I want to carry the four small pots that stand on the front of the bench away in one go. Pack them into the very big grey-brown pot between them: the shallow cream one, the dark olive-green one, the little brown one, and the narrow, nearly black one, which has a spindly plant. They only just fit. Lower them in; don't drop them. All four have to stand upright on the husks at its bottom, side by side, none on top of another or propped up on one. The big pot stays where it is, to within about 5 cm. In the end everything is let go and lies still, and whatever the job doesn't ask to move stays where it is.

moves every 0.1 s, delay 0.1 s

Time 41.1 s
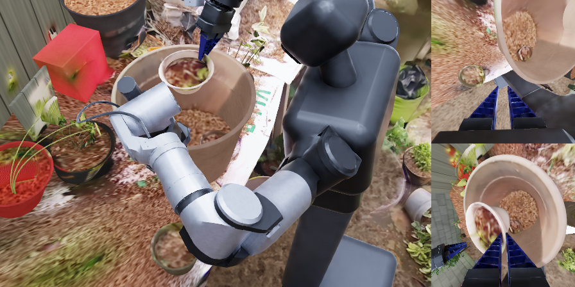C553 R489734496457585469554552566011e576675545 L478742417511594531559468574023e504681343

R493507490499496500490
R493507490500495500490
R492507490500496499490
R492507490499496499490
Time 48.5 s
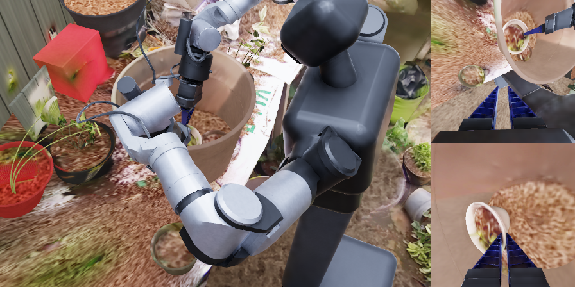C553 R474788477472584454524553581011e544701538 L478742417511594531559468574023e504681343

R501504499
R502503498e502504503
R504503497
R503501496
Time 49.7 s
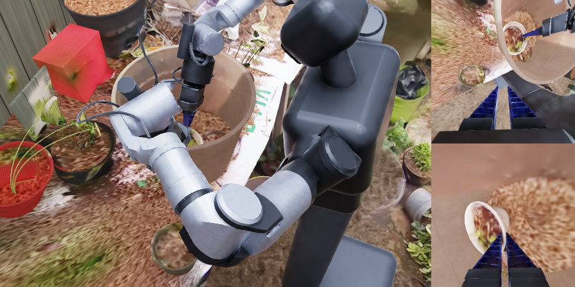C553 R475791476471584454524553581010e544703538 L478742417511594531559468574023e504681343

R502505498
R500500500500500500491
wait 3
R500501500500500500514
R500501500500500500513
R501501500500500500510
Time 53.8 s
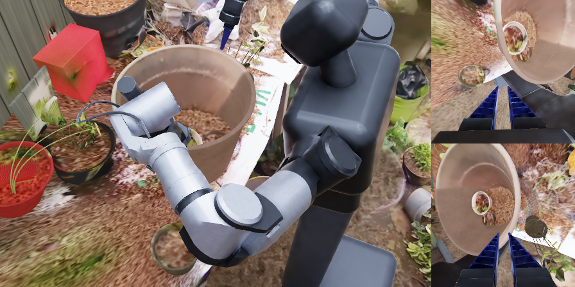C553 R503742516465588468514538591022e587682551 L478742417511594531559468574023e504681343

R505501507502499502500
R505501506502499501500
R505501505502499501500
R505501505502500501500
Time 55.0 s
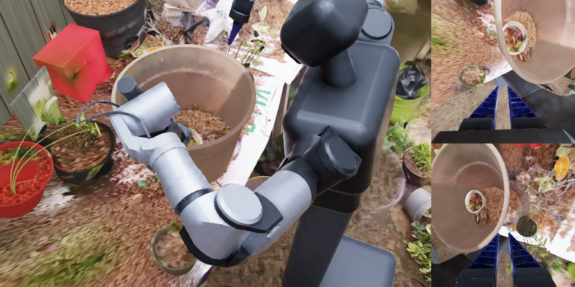C553 R509743522461588474511532594022e596683552 L478742417511594531559468574023e504681343

R502500503501499501500
R503501503
R503501503502500501500
R503501503
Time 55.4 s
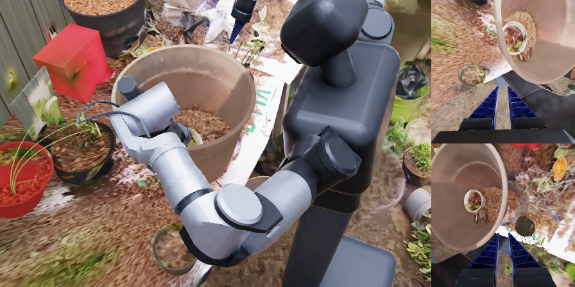C553 R510743523460588475510531595022e597683552 L478742417511594531559468574023e504681343

hold
hold
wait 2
L502506494500495499500
L503512489499489497500
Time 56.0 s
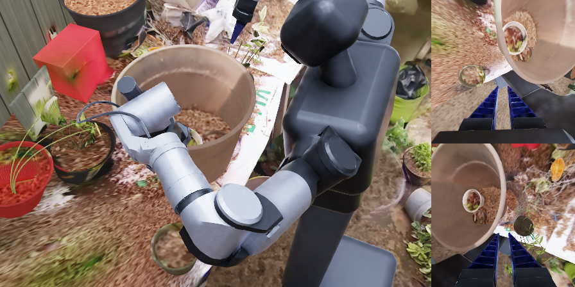C553 R510743524460588476510530595022e598684552 L478742417511594531559468574023e504681343

L504517485499485496500
L505519484499483495500
L506520483499483495500
L506520483499483495500
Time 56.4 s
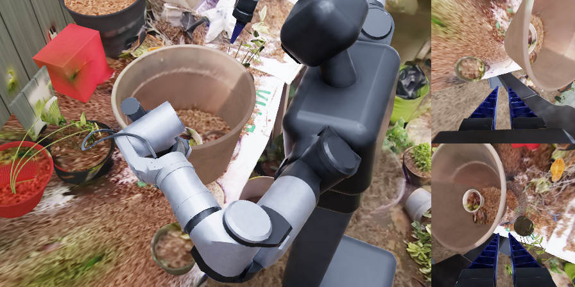C553 R510743524460588476510530595022e598684552 L479749410509594533537466587023e509685337

L506520483500483495500
L506520483501483495500
L506519482501483495500
L506519482500483495500
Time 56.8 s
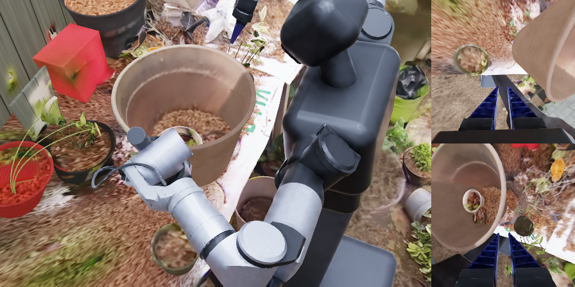C553 R510743524460588476510530595022e598684552 L481757403507593536511464593023e516690330

L506518482500482495500
L506518482501482496500
L506518481501483497505
L506518481501483497505
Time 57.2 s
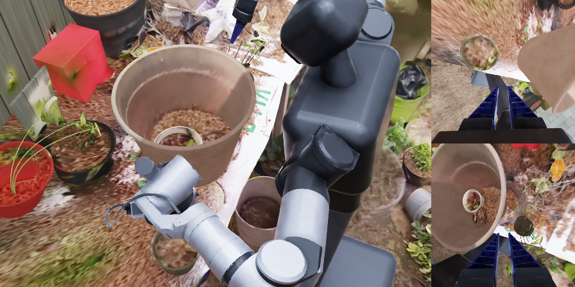C553 R510743524460588476510530595022e598684552 L483764396503593538484463592024e525694324

L506517481501482497500
L506516480501482497500
L506515479500482497500
L505515479500482497500e527514494
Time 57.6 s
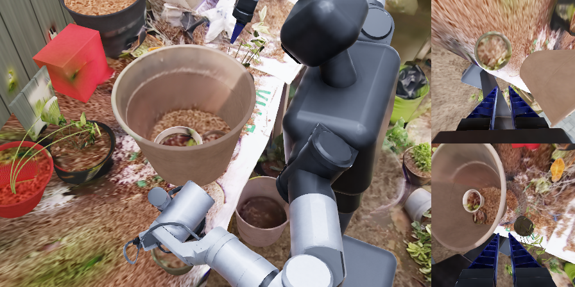C553 R510743524460588476510530595022e598684552 L485771387496592539459463583027e537698320

L505514479500482498500e527514495
L505513479500482498500
L504520480499483498500
L504525482499484498500
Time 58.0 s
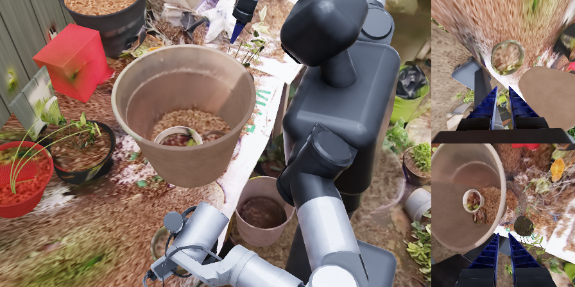C553 R510743524460588476510530595022e598684552 L486777378488592536437465569027e547703318

L504517490500490498500
L502516498500496499500
L499518502
L501518503500499499500
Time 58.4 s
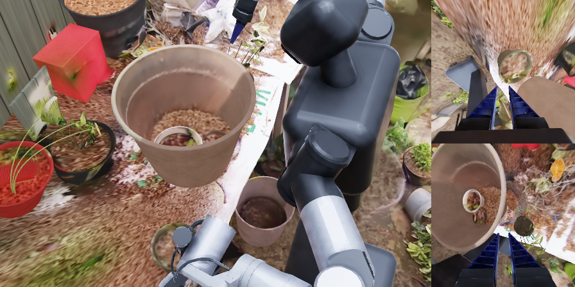C553 R510743524460588476510530595022e598684552 L487785375485593534428466561027e551703318

L500514502
L499511501
L499509501500499500500
L499507501
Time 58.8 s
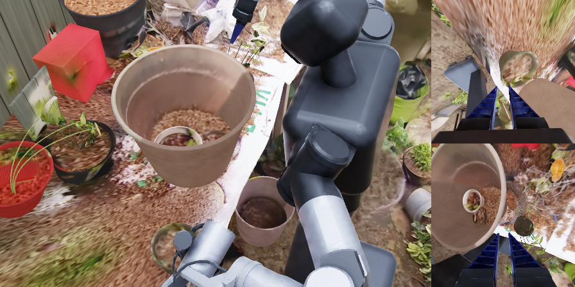C553 R510743524460588476510530595022e598684552 L487790375485593534427466560027e549703318

L500506501
L500506501
L499506501
L499506501500499500500
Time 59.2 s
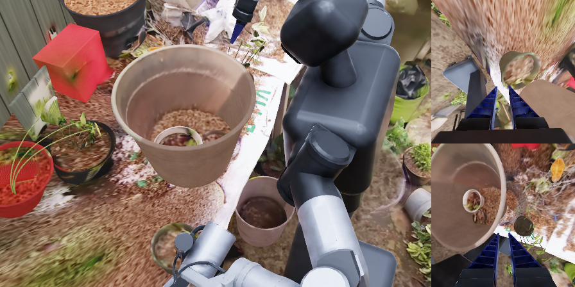C553 R510743524460588476510530595022e598684552 L487793376485593534427466560027e548703318

L499503500e499505499
hold
hold
hold
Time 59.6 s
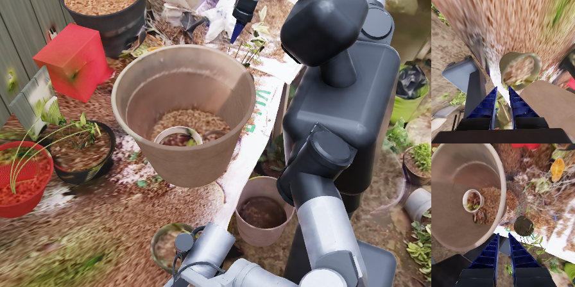C553 R510743524460588476510530595022e598684552 L486794376484593534427466559027e547704318

hold
L500512503500498499500
L499522508501496499500
L499524511
L498523509
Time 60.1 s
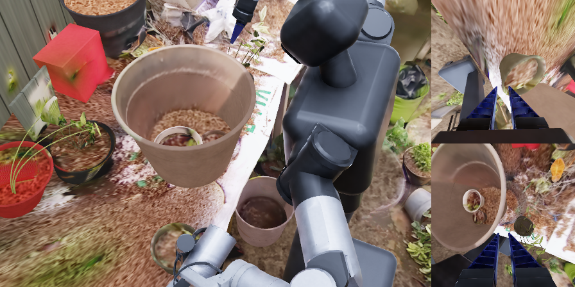C553 R510743524460588476510530595022e598684552 L486800378484593534424466556027e544704318

L498516506
L499509503
L499503502500500500473
L499500501500500500473
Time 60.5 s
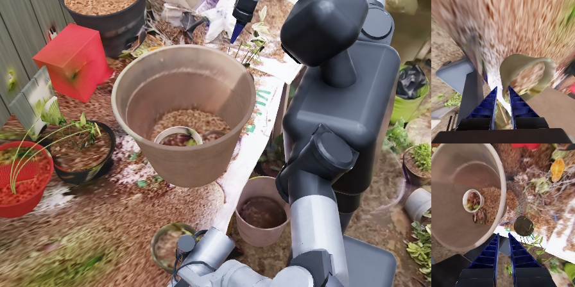C553 R510743524460588476510530595022e598684552 L485805380483592534424466556021e538704319

L502501499499501499486
L503502498499501499490
L503502498499500499490
L503502498499500499490
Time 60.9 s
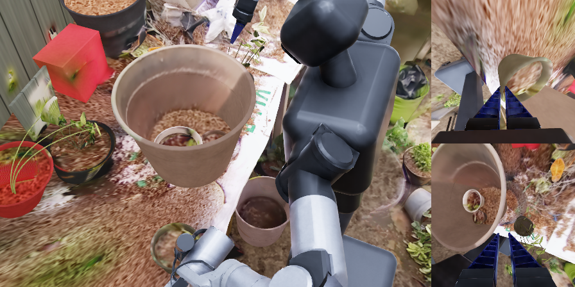C553 R510743524460588476510530595022e598684552 L484805380483592534425465556011e537704319

L503502499
L503502499
L503493499
L502485499
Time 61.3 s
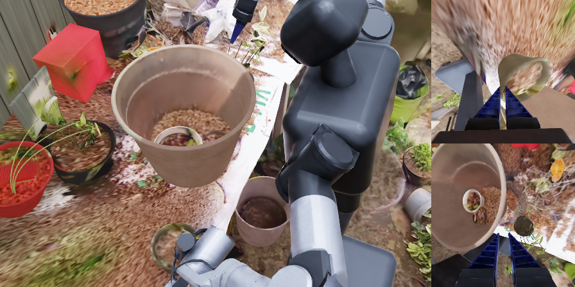C553 R510743524460588476510530595022e598684552 L485805380484593534424466556009e538704319

L500476503501500500493
L497469506501500501493
L498466508501501501493
L498463510
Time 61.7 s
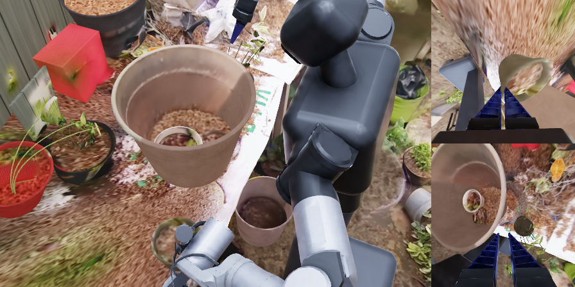C553 R510743524460588476510530595022e598684552 L486795380485593533423468556008e542704318

L498477507
L498492503e503505499
Le502505499
L498498503
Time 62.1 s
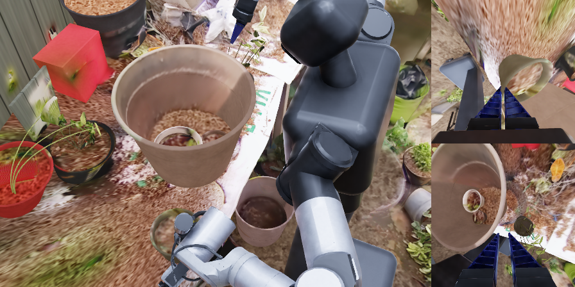C553 R510743524460588476510530595022e598684552 L486788382485593534424467556007e545704318

L498498502
L499498502
L499499502
L499499502
hold
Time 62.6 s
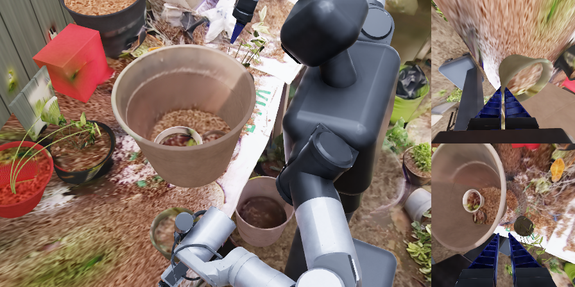C553 R510743524460588476510530595022e598684552 L486788382485593534424467556007e545705318

hold
hold
L500483502500501500494
L500466504500503500494
L498452506500505501494
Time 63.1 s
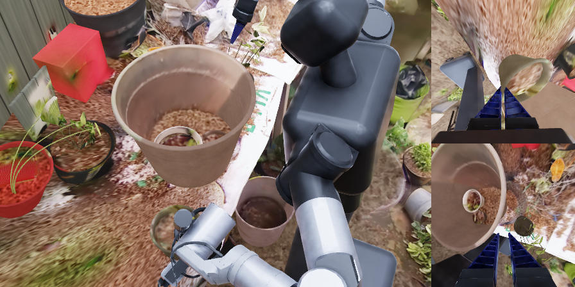C553 R510743524460588476510530595022e598684552 L486783383486593534425467557007e545704318

L498446506500506501494
L496443506501505502494
L496443506501505502494
L497444508500506502494
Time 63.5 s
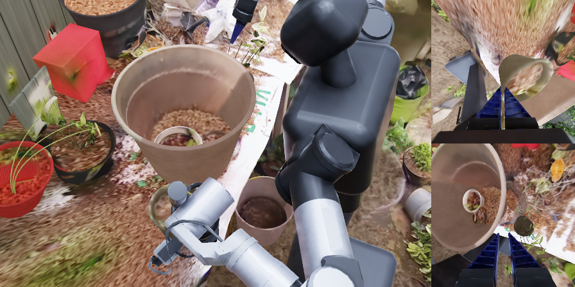C553 R510743524460588476510530595022e598684552 L486761386489593536430467563007e542703319

L497444511500507501494
L498446518501508501494e467487508
L498449524501508501494e466483512
L500454533501510501494
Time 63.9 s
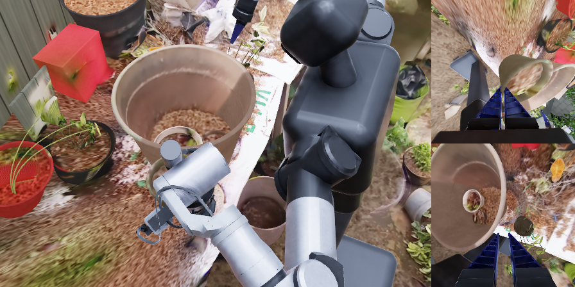C553 R510743524460588476510530595022e598684552 L486739392492592537437466570007e531698322

L501459538501511501494
L502472537500510500494
L501482534500508500494
L502486533501507500494
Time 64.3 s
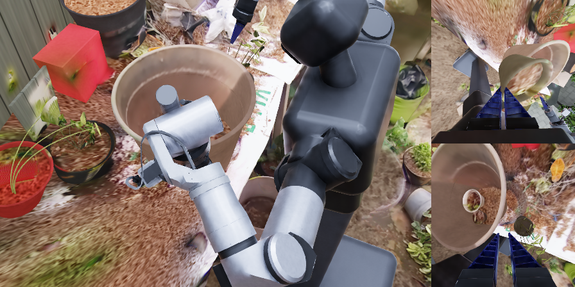C553 R510743524460588476510530595022e598684552 L487726405497592538447466578007e519688329

L501490521501504500494
L501494522501505500494
L502496530500507500494
L503496536500508500494
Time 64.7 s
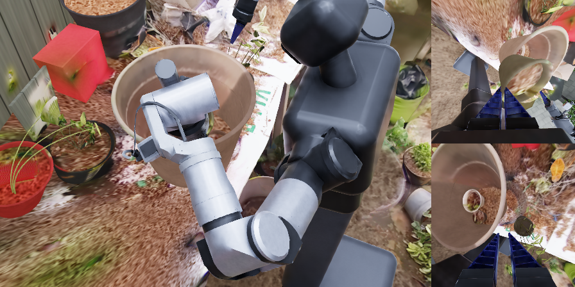C553 R510743524460588476510530595022e598684552 L488722418501592539456466583007e512682336

L501498522500504500494
L501500522501504499494
L501502530501506499494
L502503536500507500494
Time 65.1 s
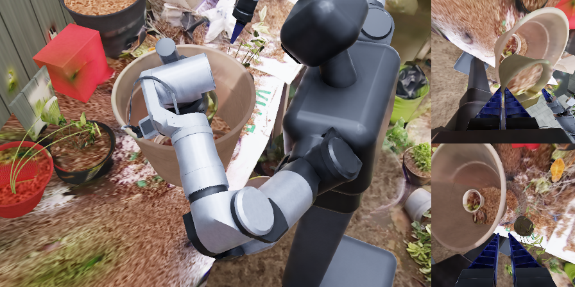C553 R510743524460588476510530595022e598684552 L489722430504592539463465586007e506677344

L501502522500503500494
L500504521500503500494
L500508529500505499494
L501510535500506499494
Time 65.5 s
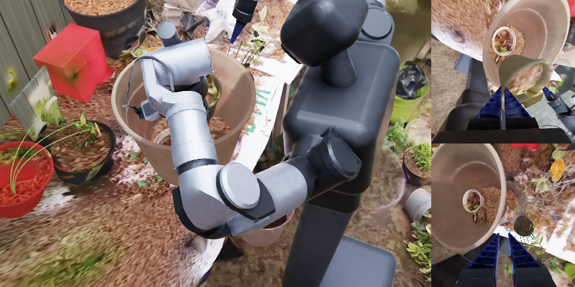C553 R510743524460588476510530595022e598684552 L490724441507592538470465589007e501674353

L500506520
L499508519501502500494
L498513526501503500494
L500517531500504500494
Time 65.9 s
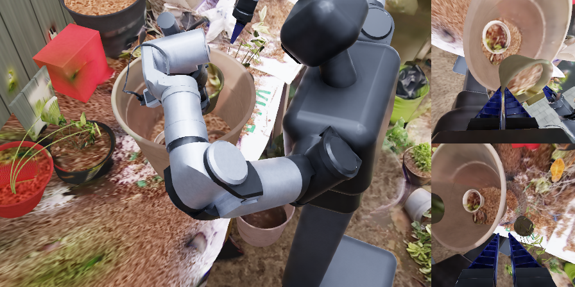C553 R510743524460588476510530595022e598684552 L491727452510592538475465590007e496673362

L499519529500503500494e492496528
L499521528500503500494e493498527
L498520526500502500494
L498523525
